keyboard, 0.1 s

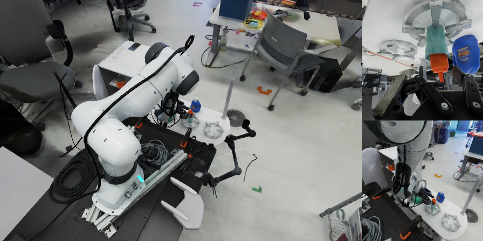R 53 1043 896, 76 61 22, -28 0 96, 58. Camera 1154, 0 78 62, 100 0 0

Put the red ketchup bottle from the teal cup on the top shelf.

-
